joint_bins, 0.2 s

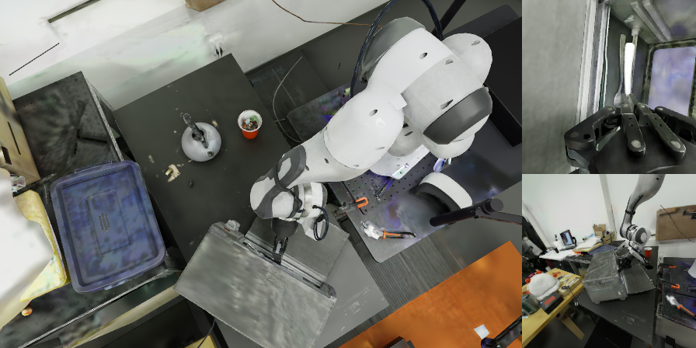R joints 0 16 5 -146 120 143 -64, 479 127 107, 48 59 -65, 52 40 75, 7. Camera 537 122 1187, -13 -23 -97, -87 50 0

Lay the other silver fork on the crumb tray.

131 133 130 135 124 138 138 1
